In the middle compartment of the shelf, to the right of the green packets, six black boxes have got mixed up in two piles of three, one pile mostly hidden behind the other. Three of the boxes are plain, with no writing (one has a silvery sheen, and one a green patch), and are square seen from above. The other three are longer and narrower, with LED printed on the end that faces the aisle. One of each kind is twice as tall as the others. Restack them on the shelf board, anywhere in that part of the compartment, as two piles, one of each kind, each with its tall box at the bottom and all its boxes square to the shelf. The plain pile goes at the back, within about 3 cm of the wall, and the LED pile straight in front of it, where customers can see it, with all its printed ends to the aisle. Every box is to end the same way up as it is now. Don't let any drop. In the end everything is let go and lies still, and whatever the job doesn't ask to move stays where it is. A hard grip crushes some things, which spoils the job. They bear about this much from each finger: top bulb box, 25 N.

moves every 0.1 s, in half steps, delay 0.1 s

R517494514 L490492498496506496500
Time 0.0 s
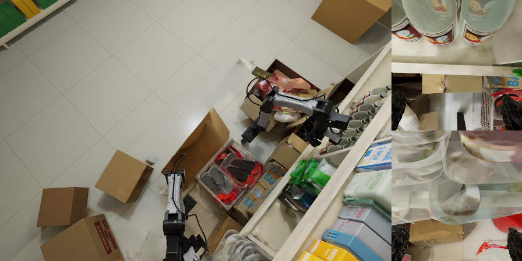C572 R504752180562554444431503427094 L662753319534588467432499426094

R532488527500502500500 L477486497489510491500
R548478540 L462474495482518484500
R546468536494516497500 L446460491473526479500
R542462526492528494500 L442448489469530474500
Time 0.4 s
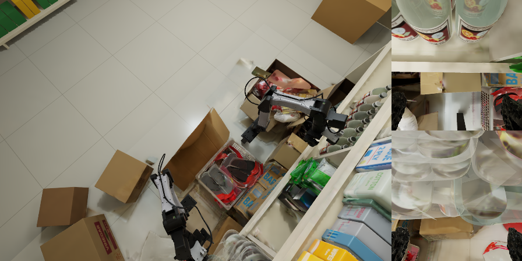C572 R515753191568558455443503418094 L657752319535585462429498430094

R538452516489540489500 L442448487468532473500
R538440507485548481500 L446454482468532476500
R544440508486550477500 L447456477468534476500
R551448520485544476500 L445454473466534477500
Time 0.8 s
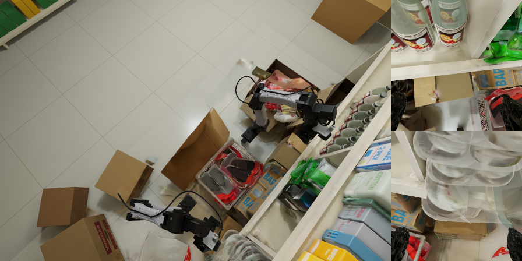C572 R526749203569557456446501416094 L648747318538574445420498441094

R555450530485536473500 L445452470466534477500
R560450542485528470500 L444452465463534477500
R566448550483520469500 L444452463462534478500
R573446560485514467500 L441454457461534480500
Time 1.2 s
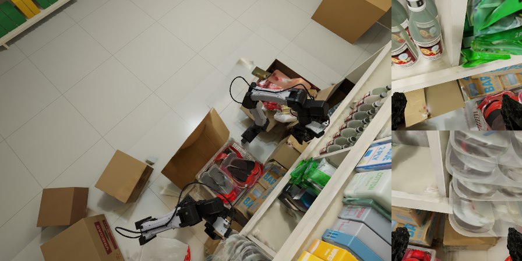C572 R539747214570550449442498419094 L640742315536562430412497452094

R580444567486510466500 L440452453459534481500
R585442573488506465500 L437452450458534483500
R588438576489504463500 L437448450458532485500
R593436577490504465500 L438446451458530485500
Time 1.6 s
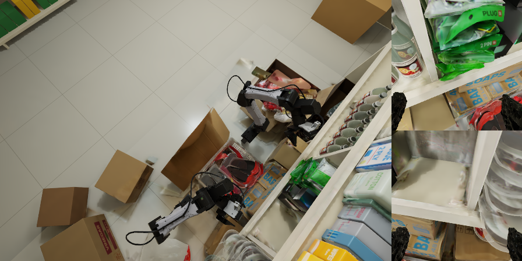C572 R553745228575540447444496417094 L631739310528546416406498467094

R595436580489504466500 L443442453456530487500
R597438582489506469500 L448446458458526488500
R597442582489506472500 L452446463458522488500
R598442580489508474500 L461448471463518488500
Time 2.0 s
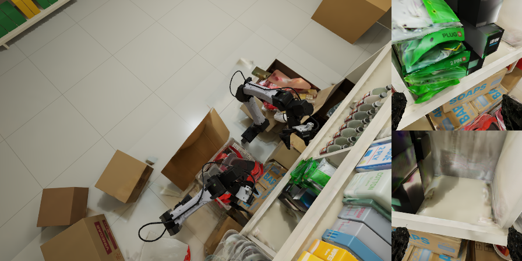C572 R570741243579529447445499417094 L622736303516531406401498483094

R598444580488508476500 L473450479470510490500
R597446576489508477500 L490456490477502491500
R594450573489508480500 L496466496483500494500
R586456556490510484500 L501474501487498496500
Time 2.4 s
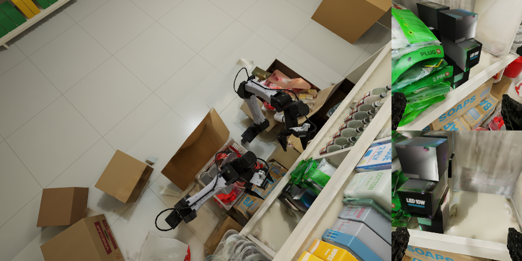C572 R587737256581520445444500417094 L618732300510522403401500489094

R577462542492512486500 L500478503489498497500
R558472519493512490500 L500482503492498497500
R544478505493512493500 L497484503492498497500
R524484496494510497500 L500486503493498499500
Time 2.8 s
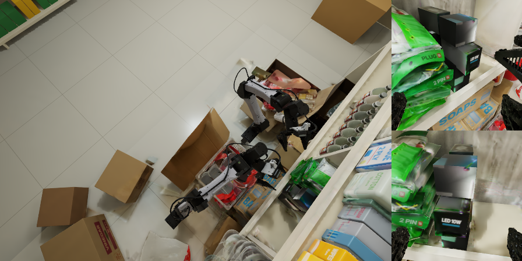C572 R598733264581515444443501418094 L618731300511520403401500489094

R513486490494510497500 L500490503
R504492490496510499500 L500496500
R502496490494508500500
R503498492494508500500
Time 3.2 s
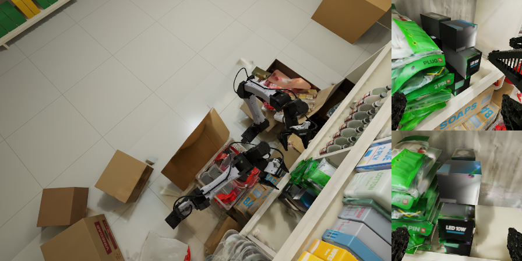C572 R600732264581514443442502419094 L619730300512517402401500488094

R500502492496508501500
R501502493496506501500
R500502494
R499502496
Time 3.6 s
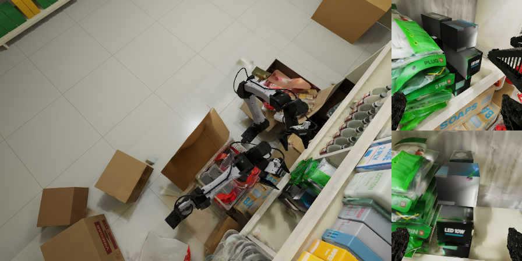C572 R600731263579513440440501420094 L619730300512517402401500488094

hold
hold
hold
hold
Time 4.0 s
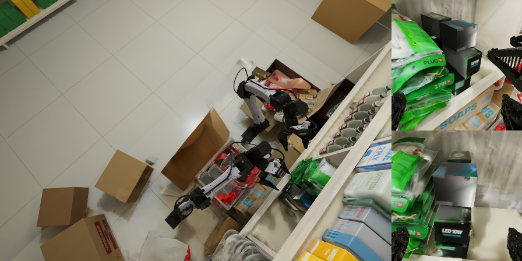C572 R600732263579513440439500421094 L619730300512517402401500488094

hold
hold
R521498488500504500500
R540498475500506500500
R564498457500510500500
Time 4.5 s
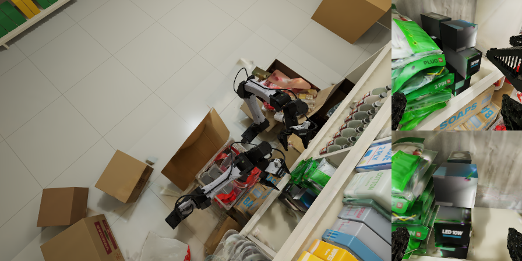C572 R602731262578512438438501422094 L619730300512517402401500488094

R577500447499512501500
R577502450500510503500
R571506456499504504500
R554514467497498508500
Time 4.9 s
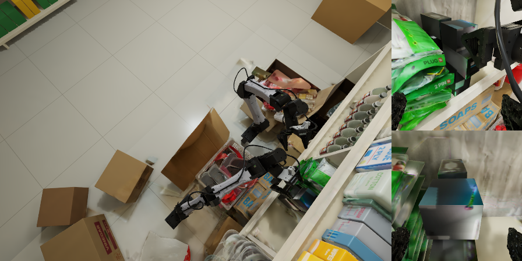C572 R615729251571510430430504429094 L619730300512517402401500488094

R547520474497494511500
R544518479500490508500
R545516481501490507500
R543516483501490507500
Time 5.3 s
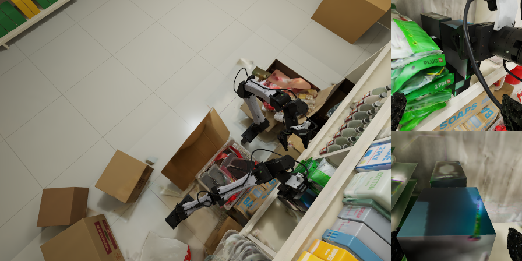C572 R621731244570511429429501430094 L619730300512517402401500488094

R543512486501490504500
R533506499504490501500
R524498510506490497500
R518494516507490496500
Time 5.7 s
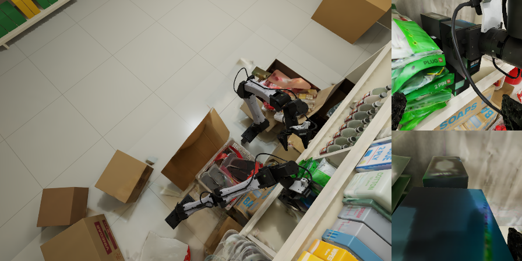C572 R624734240569513429429496430094 L619730300512517402401500488094

R515492519509492494500
R514492517507492493500
R513492516507494493500
R511492514506494494500
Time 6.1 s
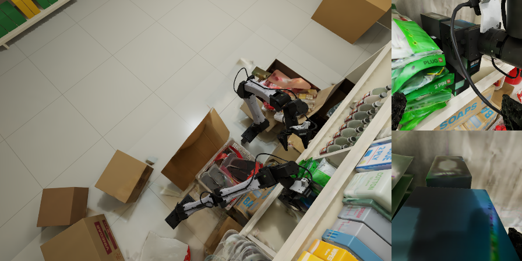C572 R625734241571512431430498428094 L619730300512517402401500488094

R510496510506496497500
R506498506
R504500504
hold
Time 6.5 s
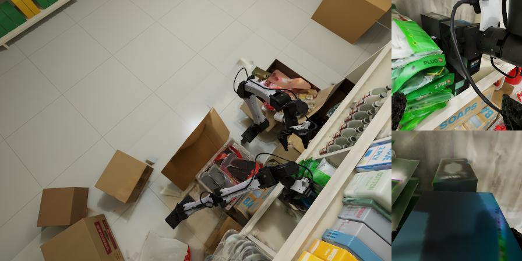C572 R626733242573512433432501426094 L619730300512517402401500488094

hold
hold
R500502500500500500495 L500500500501500499495
R500502500500500500495 L500500500501500499495
R500502500500500500493 L501500501500500500493
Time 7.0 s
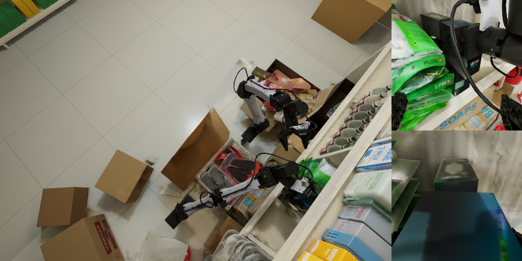C572 R626733242573512433432501426090 L618730300512517402401500488090

R499502499500500500493 L501500501500500500495
R499500499500500500493
R499500499500500500493
R499500499500500500493
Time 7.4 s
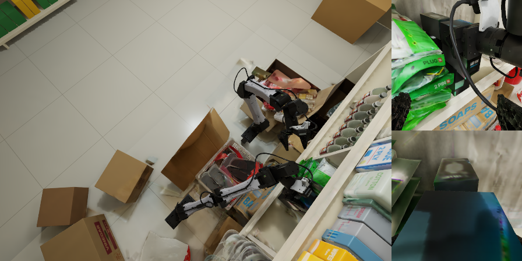C572 R626733242573512433432501426080 L618730300512517402401500488085

R499500499500500500493
R500500500500500500493
R500500500500500500493
R500500500500500500493
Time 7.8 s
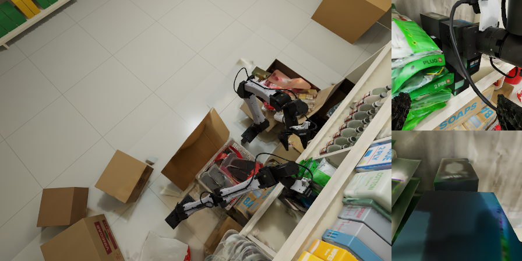C572 R626733242573512433432501426070 L618730300512518402401500488085

R500500500500500500493
R500500500500500500493
R500500500500500500493
R500500500500500500493
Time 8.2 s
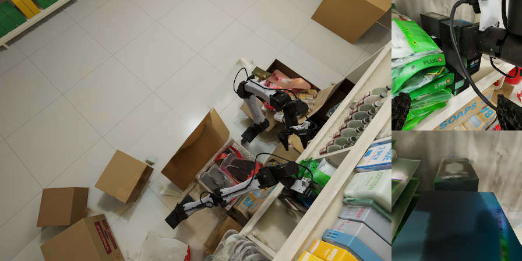C572 R626733242573512433432501426065 L618730300511518402401500488085

R500500500500500500493
R500500500500500500495
R500500500500500500506
R500486500
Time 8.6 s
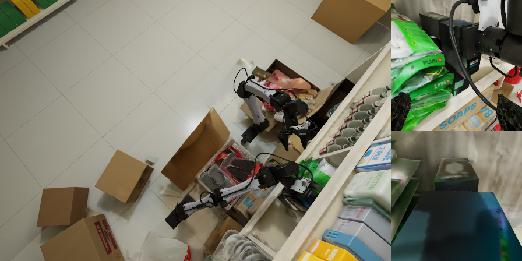C572 R626733242573512433432501426064 L618730300511518402401500489085

R496472499497498497500
R496472499
R496474499
R496474499
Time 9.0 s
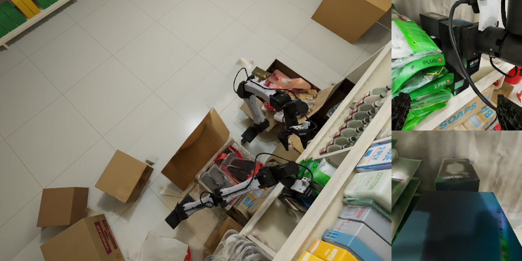C572 R626733242574512433433499426064 L618730300511518402401500489085

R496476499
R496476499
R496476499
R494478497
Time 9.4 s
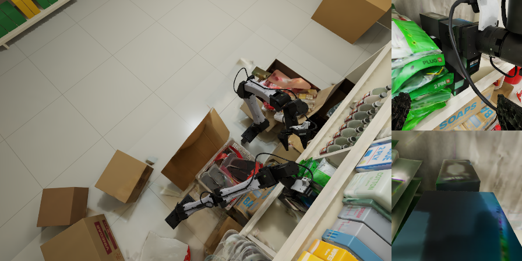C572 R626732242574511433433499426064 L618730300511518402401500489085

R494480497
R493482499
R493484499
R494486497
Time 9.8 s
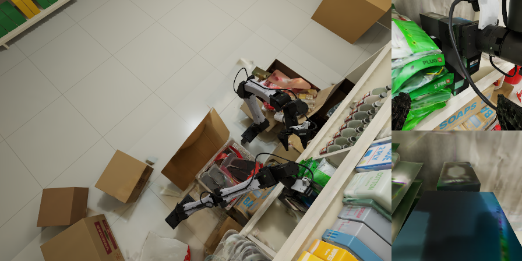C572 R626732242574511433433499426064 L618730300511518402401500489085

R494486497
R494486497
R493488499
R494488497
R494488497
R494488497
R496490499
R497494500
hold
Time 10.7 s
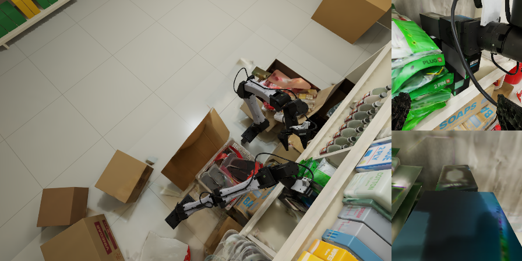C572 R626730242574510434433501426064 L618730300511518402401500489085

hold
R503504500
R503504500
R501504501
R501504501
R501504501
R487502490500498503500
R475500480500496503500
R449498466500490506500
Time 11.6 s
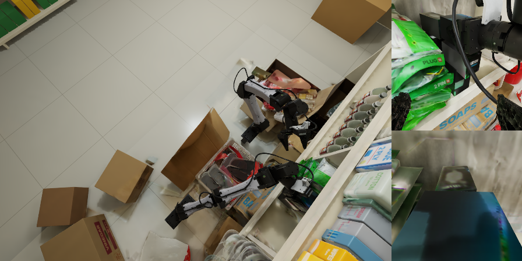C572 R625731242574512434434497425064 L618730300511518402401500489085

R431484453504488499500
R421470448507488490500
R423482455506486492500
R413506468503484497500 L493498484500492500500
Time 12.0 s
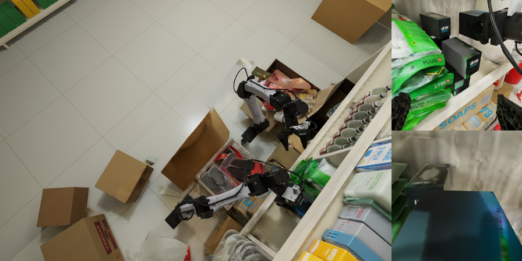C572 R609727233578514439438499421064 L618730300511518402401500489085

R405514478501482499500 L486498472499484499500
R401514482501484499500 L478494449497472500500
R401510485501484499500 L495490435494450500500
R417508489501486499500 L516488422492430500500
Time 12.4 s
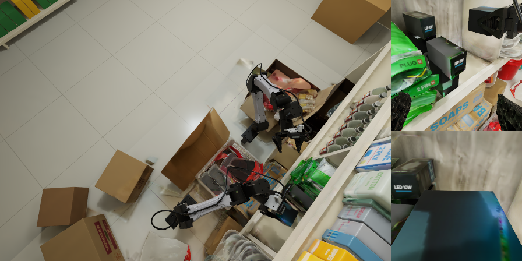C572 R590726227582514445444500417064 L607730294507519402400503494085

R428516492499486501500 L529486415490418501500
R453524501497488503500 L531478420484416501500
R470530507496490507500 L523464430479420501500
R494530511496492507500 L516446437473424504500
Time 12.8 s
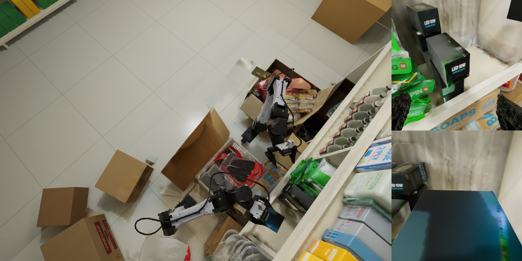C572 R578724224585512448448503415064 L605736278535524410406510466085

R506530514496494507500 L509440435469430505500
R511532514497496508500 L519446428470436507500
R511530511496496507500 L528460420474440505500
R511528511497498506500 L549472413477450505500
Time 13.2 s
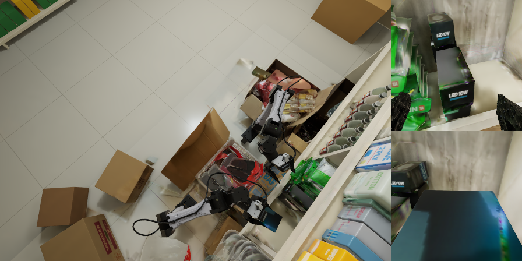C572 R577725224585512449449503414064 L604732263559518421419509442085

R511528511497498506500 L567482412480456505500
R510522510497498506500 L576484426482466504500
R508516506 L567482434484476504500
R508512503 L544484451486486503500
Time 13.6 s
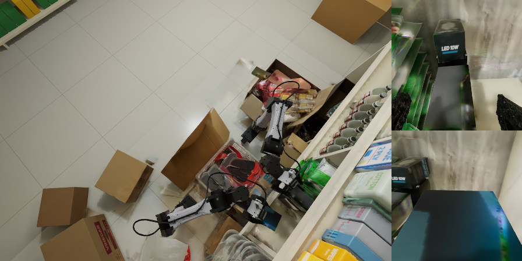C572 R577727225586513450449501414064 L616732250573515433432506427085

R507512504 L529486458489492503500
R507510504 L510490470493496501500
R506508503 L500492477494500500500
R504506501 L497494483
